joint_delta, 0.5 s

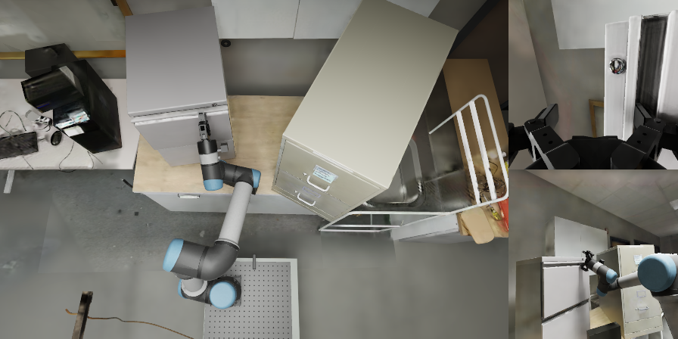R joints -194 -73 90 -228 -71 101, 680 56 675, 87 13 48, 48 7 -87, 85. Camera 120 -141 1720, 30 0 -95, 0 -100 0

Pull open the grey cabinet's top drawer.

R494486517488504503501
